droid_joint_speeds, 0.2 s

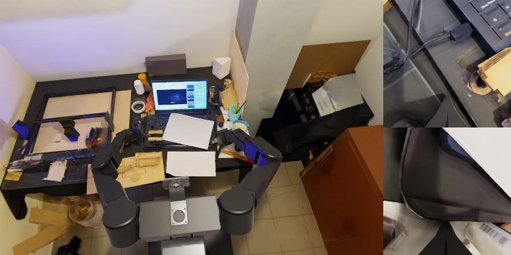R joints -56 39 79 -62 7 40 6, 547 -264 15, 41 22 -88, 86 23 46, 0. L joints 58 -25 -77 32 60 -29 -25, 626 235 19, 45 -36 -81, -63 -78 0, 0. Camera -161 -49 1335, 52 -3 -85, -9 -100 -3

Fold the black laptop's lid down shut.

[0.01, -0.07, -0.02, 0.00, -0.03, 0.01, 0.09, 1.00, 0.00, 0.03, 0.01, 0.06, 0.01, 0.08, -0.05, 1.00]
